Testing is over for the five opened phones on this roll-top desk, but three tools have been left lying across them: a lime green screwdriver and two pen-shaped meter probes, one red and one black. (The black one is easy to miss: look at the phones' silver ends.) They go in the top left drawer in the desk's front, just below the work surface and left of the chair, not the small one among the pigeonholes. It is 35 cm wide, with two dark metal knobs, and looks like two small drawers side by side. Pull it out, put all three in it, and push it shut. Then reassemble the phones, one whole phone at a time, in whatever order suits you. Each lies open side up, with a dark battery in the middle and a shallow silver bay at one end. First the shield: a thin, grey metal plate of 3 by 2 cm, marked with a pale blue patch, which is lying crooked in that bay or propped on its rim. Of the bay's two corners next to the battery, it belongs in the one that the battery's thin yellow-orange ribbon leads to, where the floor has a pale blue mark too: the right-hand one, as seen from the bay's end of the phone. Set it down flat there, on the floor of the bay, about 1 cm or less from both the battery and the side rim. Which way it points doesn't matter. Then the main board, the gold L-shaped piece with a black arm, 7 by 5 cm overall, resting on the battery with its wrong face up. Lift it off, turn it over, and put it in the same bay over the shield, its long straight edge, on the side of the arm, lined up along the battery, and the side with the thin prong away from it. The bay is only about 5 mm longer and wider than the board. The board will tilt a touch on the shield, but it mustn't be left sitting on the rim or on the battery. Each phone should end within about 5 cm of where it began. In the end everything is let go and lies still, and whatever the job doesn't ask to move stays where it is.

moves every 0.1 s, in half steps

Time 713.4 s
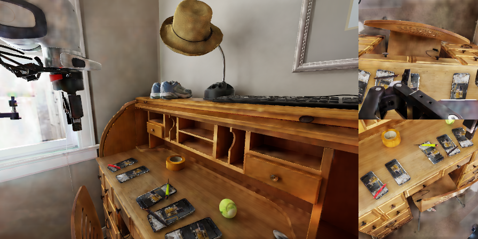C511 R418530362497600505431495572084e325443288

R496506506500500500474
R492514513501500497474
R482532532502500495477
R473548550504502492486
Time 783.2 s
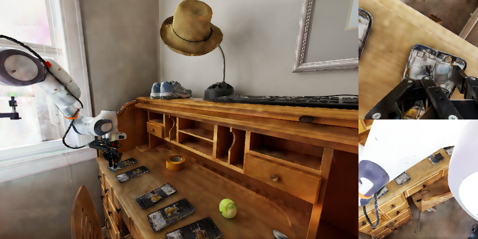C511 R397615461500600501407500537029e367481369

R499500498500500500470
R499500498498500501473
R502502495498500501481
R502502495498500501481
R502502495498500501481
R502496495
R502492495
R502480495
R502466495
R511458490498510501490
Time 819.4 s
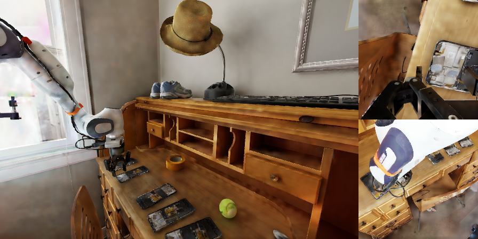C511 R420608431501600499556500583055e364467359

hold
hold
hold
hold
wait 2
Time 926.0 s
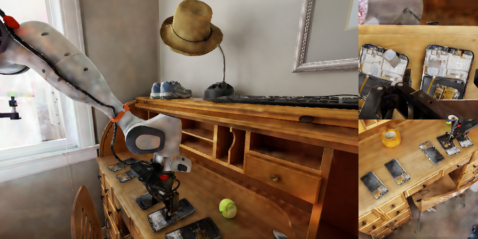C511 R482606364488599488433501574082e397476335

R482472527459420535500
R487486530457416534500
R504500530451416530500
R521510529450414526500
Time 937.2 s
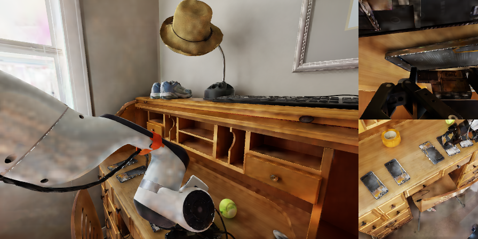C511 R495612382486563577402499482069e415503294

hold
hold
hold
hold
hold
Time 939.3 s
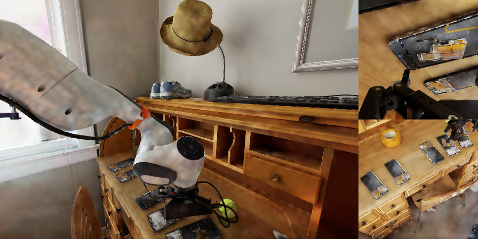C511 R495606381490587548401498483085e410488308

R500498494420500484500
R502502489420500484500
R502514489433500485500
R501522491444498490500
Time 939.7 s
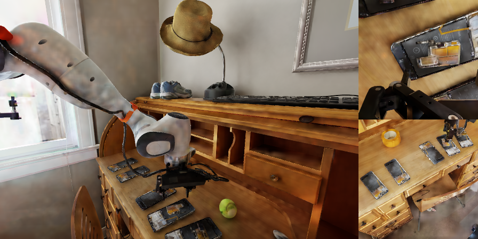C511 R495605380498599513401500484085e404482325

R504530492465498495500
R506532494478498499500
R509530495488498502500
R509528497492498503500
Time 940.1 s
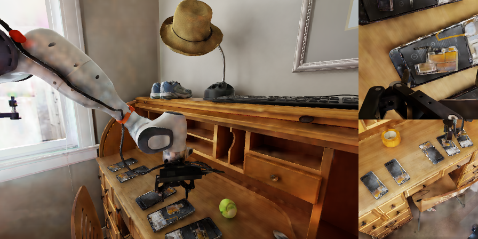C511 R494606378500600502401501484085e403482331

R508526504494498502500
R506526511
R505526513
R505526513496496501500
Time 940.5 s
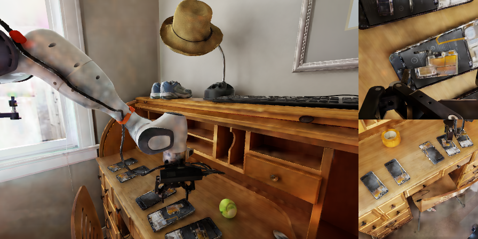C511 R494607378500600501401500484085e403482331

R507522514
R508514512
R509504507
R508498504
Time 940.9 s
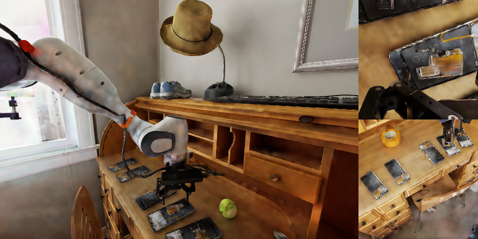C511 R495610379500600500401500483085e404485332

R504494501
R499494498
R497496499
R495498498
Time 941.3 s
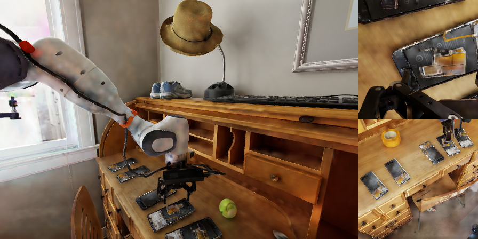C511 R496610380500600500401500483085e404486332

R495498498
R495498498
R495498498
R495498498
R495498498
R493504498501496502500
R493510498501492502500
R492520501501484502500
R492530503500476500500
R495534504502478499500
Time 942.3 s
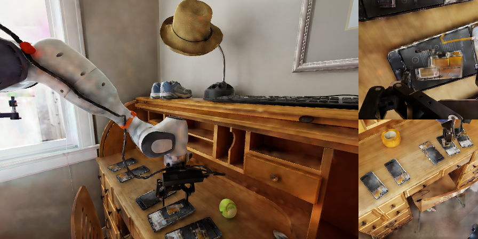C511 R495611379499600499402499479085e404486332

R500534506502482499500
R505528507504488499500
R509520507506490498500
R512514509506492498500
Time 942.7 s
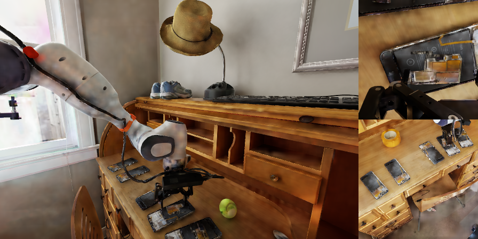C511 R493615378498600498404497474085e405487332

R514510510505494496500
R514508510505494496500
R512508511505496496500
R512508511505496496500
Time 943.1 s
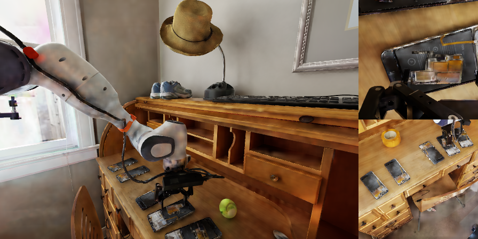C511 R493615379498600498404498473085e405488332

R512508509506496498500
R508508506
R508504504
R505502502
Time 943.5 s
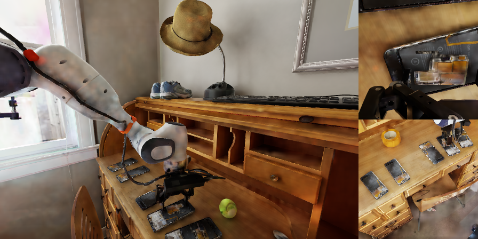C511 R494616379499600500404499471085e406488332

R503500503
hold
hold
hold
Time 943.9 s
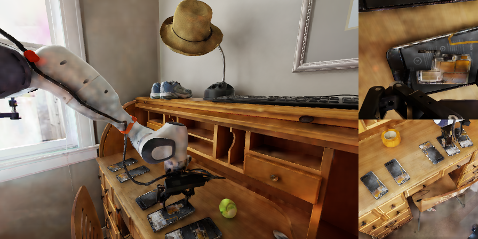C511 R495616380499600500404500471085e406489332

hold
hold
R497500499498500501460
R497500499498500501460
R497500499498500501460
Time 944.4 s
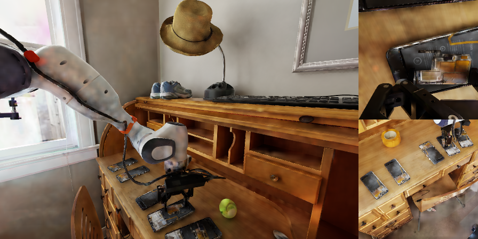C511 R495616380499600500404500471071e406489332

R497500499498500501460
R496500499498500501460
R497500499498500501460
R497496499498500501460
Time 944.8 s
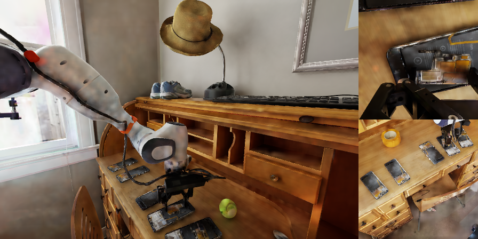C511 R495616380499600500404500471069e406489332

R497490499
R497478499498502501490
R497466497
R490458489500524500490
R481454481500546500490
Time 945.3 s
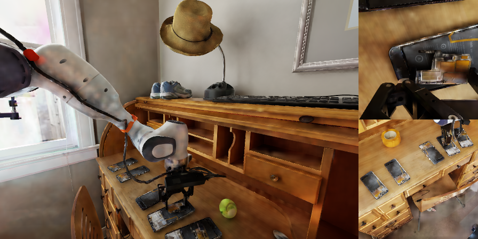C511 R495614380500600501403500475069e406488332

R463456468500580500490
R449462457498604501490
R438470450498622501490
R435476448499630498490
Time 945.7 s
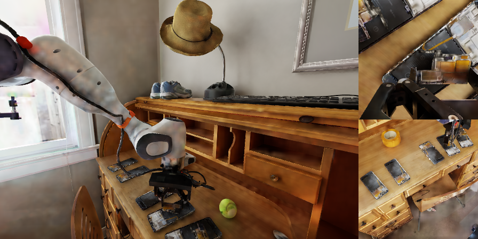C511 R491612376499600500403498524069e402483333

R433482449499632498490
R435486447499632498490
R444492454499608498490
R453498462499586498490
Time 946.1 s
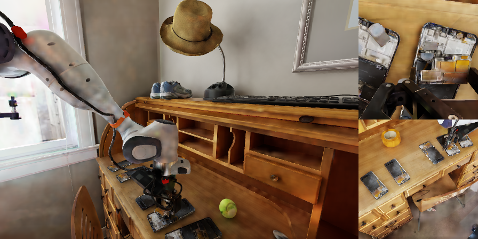C511 R485613370498600500432499574069e398477334

R465504474501556496490
R474508481501534496490
R481506488501518497490
R486502490501512497490
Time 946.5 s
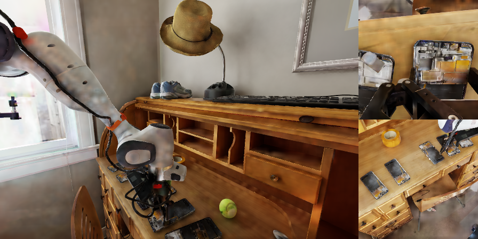C511 R482615368499600500445499583069e397477335

R491498493501510497490
R494498494501508497490
R495498493501508497490
R495496493501508497490
R495496493501508497490
R495496493501508497490
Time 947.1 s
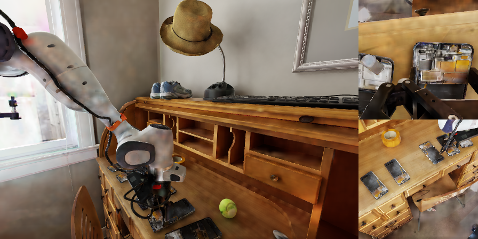C511 R482616368498600500446499584069e397477335

R495496493501506497490
R495496493501506497490
R494494496
R493494498
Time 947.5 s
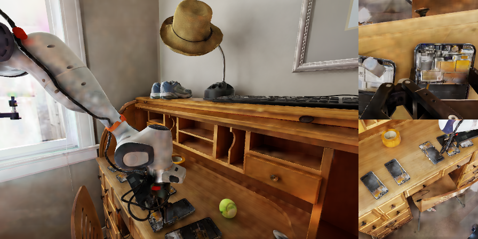C511 R482616368500600501448499585069e397476335

R493494498
R496494499
R498494501
R500496500
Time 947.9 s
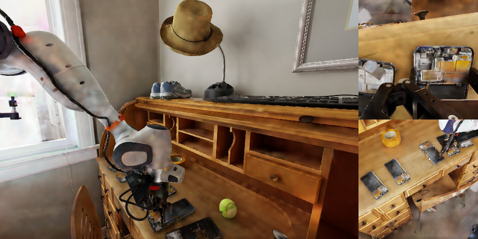C511 R481615367500600500448499586069e396475335

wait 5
R503502501
hold
R503502503500498500490
R503502503
R503502503
R503502503
R503502503
R503502503
R503502503
R505502502
R505502502
R504502501
R503502501
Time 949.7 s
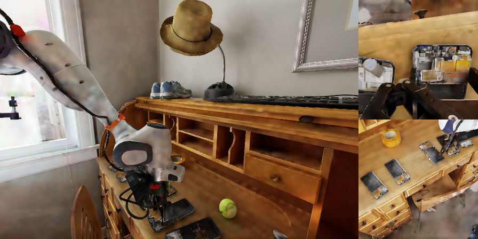C511 R481615368500600501448499585069e396475335

R502504499
R502504499
R502504499
R502504499
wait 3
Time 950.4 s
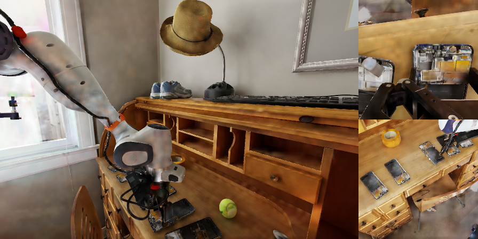C511 R482615368500600501448500585069e396476335

hold
hold
R497498499500498500514
R497498499500498500509
R497498499500498500509
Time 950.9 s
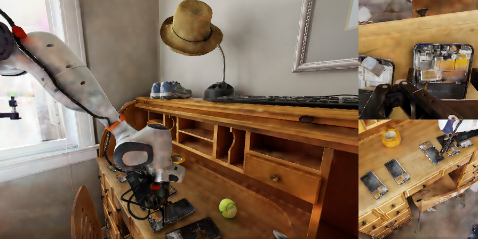C511 R482615368500600501447500585076e396476336

hold
R497496499
R497492499
R503476501
R506462504
R508454506
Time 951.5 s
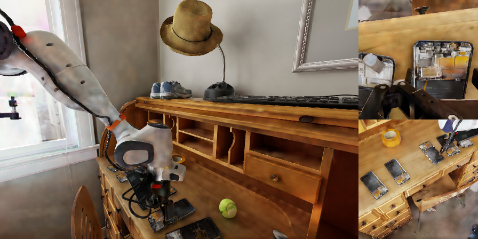C511 R483614369500600501447499585078e396475335

R506450504
R503460501
R497474497
R496484495
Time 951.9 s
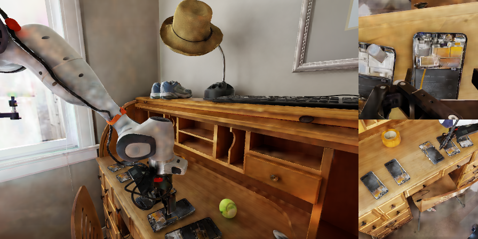C511 R484609370500600502447499585078e395474335

R494490494
R494492494
R494490496
R494490496
R494492496
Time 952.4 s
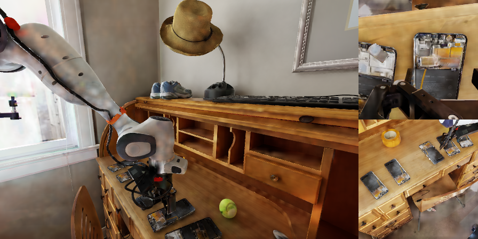C511 R484609369500600501446499584078e395473335

R495494498
R495498498
R495500498
R497502497
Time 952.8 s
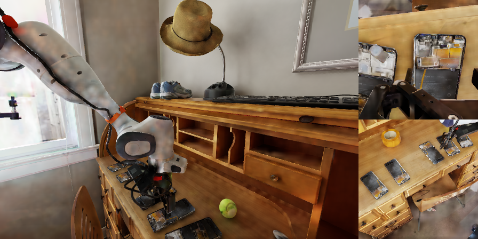C511 R483608369500600501446499584078e395473334

hold
hold
hold
hold
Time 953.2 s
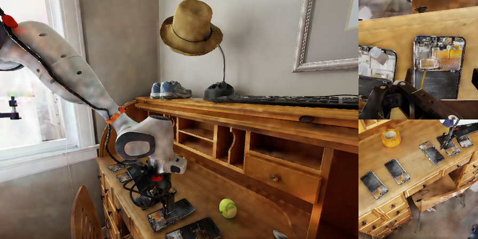C511 R483608369500600501447499585078e395473334

hold
R506498494500492500500
R508496487500482500500
R516492467500454500500
R521490450500428500500
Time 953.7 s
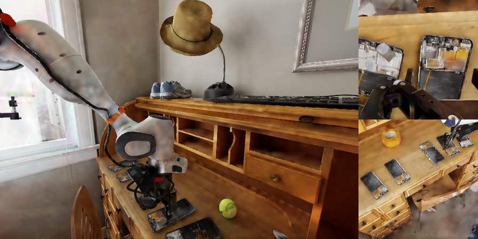C511 R484608366501600499437501578078e395472333

R527490431503402501500
R531492419503384503500
R529498420503384503500
R527504427503388503500
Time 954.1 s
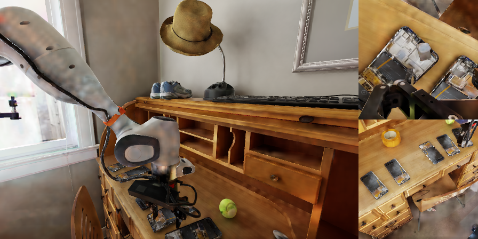C511 R489607353501600499407501536078e398472325

R520506453503412503500
R512508475503434503500
R508510497503458503500
R503510509503474503500
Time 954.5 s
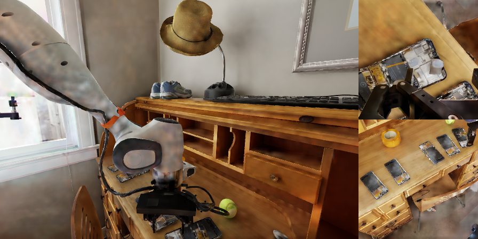C511 R491607346501600499400501506078e399472320

R503510514503486503500
R504510511503490503500
R505510509503492503500
R505510509503494503500
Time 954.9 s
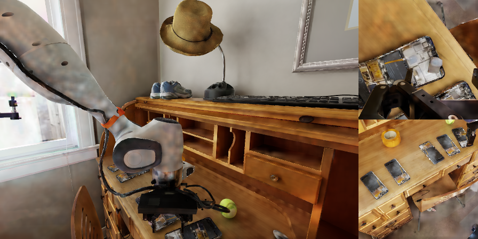C511 R490607347500600499400500502078e399472320

R507510508
R509508507
R508508506
R506506504
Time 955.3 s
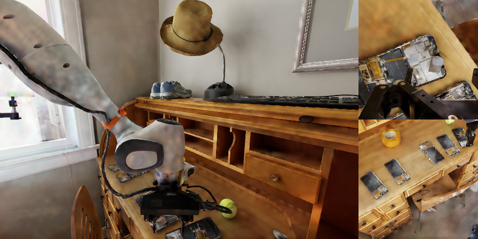C511 R491608347500600500400500500078e400473319

R503502503
hold
hold
hold
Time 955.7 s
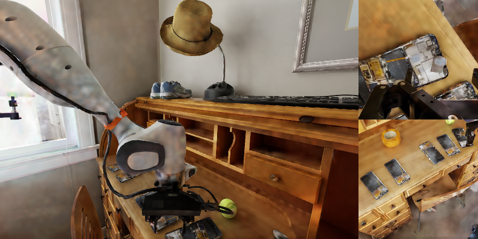C511 R491608347500600500400500500078e401474319

hold
hold
hold
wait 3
R495504498500502500464
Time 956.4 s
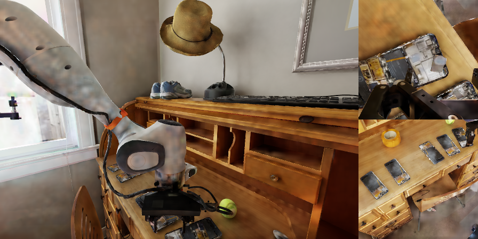C511 R491608348499600500400499501076e401474319

R495508498500504500464
R494520494500508500467
R490530491500512500476
R492534490499512498485
